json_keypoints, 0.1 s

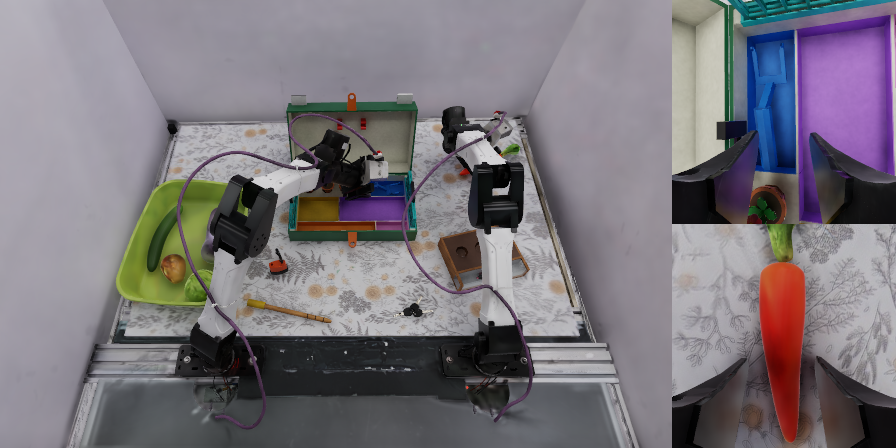R 569 -381 26, 33 -71 -62, -91 -41 -2, 53. L 452 -51 69, 18 -79 -59, -96 0 -29, 43. Camera -209 11 972, 51 3 -86, 1 -100 -3
{"right": {"points": [529.1, -294.8, 100.0, 602.2, -365.8, 27.0, 535.9, -395.3, 25.3]}, "left": {"points": [430.4, 43.1, 140.4, 422.0, -51.0, 60.1, 481.8, -51.3, 78.5]}}

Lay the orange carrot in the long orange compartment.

{"right": {"points": [529.1, -294.8, 100.0, 601.5, -366.1, 26.9, 536.6, -395.0, 25.3]}, "left": {"points": [424.8, 39.9, 172.3, 419.6, -56.3, 94.2, 479.1, -56.0, 115.4]}}
